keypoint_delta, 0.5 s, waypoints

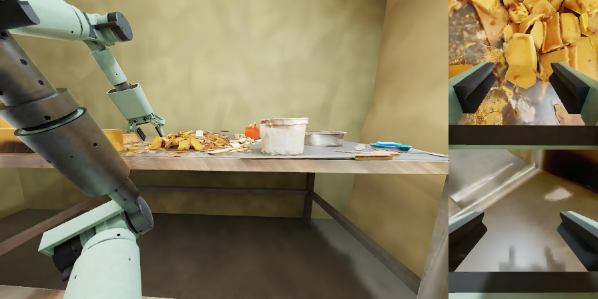R 793 749 151, 54 64 55, 69 3 -72, 75. L -283 43 605, 15 80 58, 98 -19 2, 63. Base. Head 46 10. Camera 97, 0 15 99, 100 0 0

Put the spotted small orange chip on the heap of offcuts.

R500500500500500500500500500 L501526517491502501499498499 B500500500 E500500
